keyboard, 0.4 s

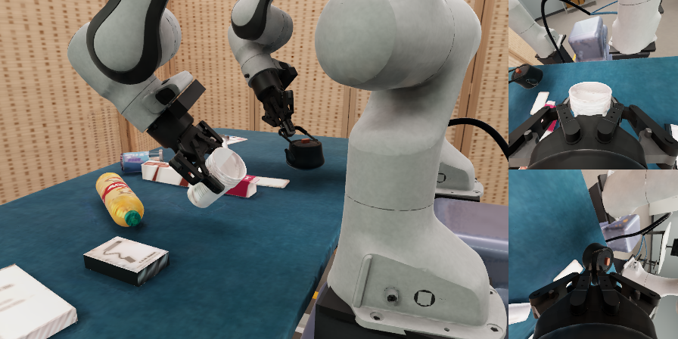R 85 193 962, 39 76 -52, 45 -65 -61, 6. L -59 222 679, 69 73 6, -21 27 -94, 71. Camera 325, 0 30 95, 100 1 0

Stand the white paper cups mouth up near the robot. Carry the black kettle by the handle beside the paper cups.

R> a10 f1 s45 e5 x6 L> d14 r1 s22 k2 q8 l10
